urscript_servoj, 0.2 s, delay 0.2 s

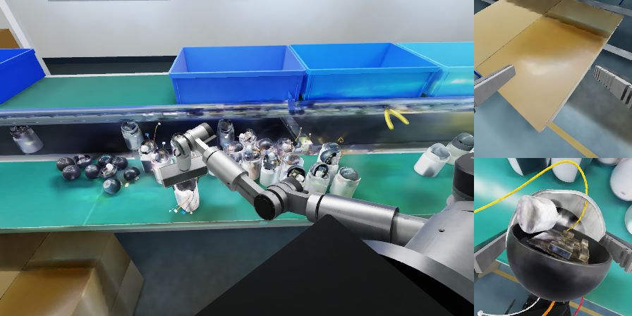R joints 156 -103 -81 -30 -21 72 17, 733 -214 107, 41 -7 -91, -17 -99 0, 85. L joints -79 -90 101 -88 20 32 -21, 591 400 -43, 74 2 -67, -1 -100 -4, 92. Torso joints 655. Base. Head -35 41. Camera 130 -32 760, 62 -44 -65, -58 -81 0
servoj([2.7226, -1.7957, -1.4112, -0.5171, -0.3679, 1.2498, 0.3051]) # right
rq_move(21) # right
servoj([-1.3867, -1.5710, 1.7627, -1.5445, 0.3565, 0.5616, -0.3723]) # left
rq_move(0) # left
set_torso([0.655])
set_base([0.000, 0.000, 0.0000])
set_head([-0.6181, 0.7205])

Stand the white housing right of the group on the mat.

servoj([2.6422, -1.7818, -1.4039, -0.8325, -0.3465, 1.4681, 0.1968]) # right
rq_move(135) # right
set_base([0.000, 0.000, 0.0016])
